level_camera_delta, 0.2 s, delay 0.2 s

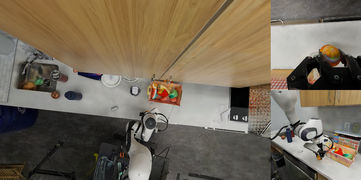R 92 1290 -83, 3 99 10, -99 1 16, 46. Camera 1357, -1 100 9, 100 1 0

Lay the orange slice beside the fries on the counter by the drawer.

R497512497500499502459
